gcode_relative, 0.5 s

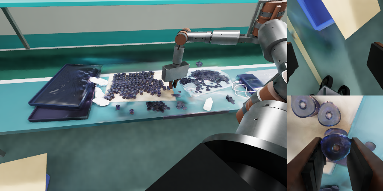R 563 -573 54, 0 -1 -100, -24 -97 1, 20. L 563 459 -34, 24 2 -97, 64 -76 15, 72. Base. Head -35 43. Camera 138 -45 582, 59 -43 -68, -58 -81 0

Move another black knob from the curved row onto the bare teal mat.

T1 G91 G1 X17.2 Y34.0 Z4.6 A0.2 B-0.3 C-1.2 S9.4
M100 (base) 0.0 0.0 -0.1
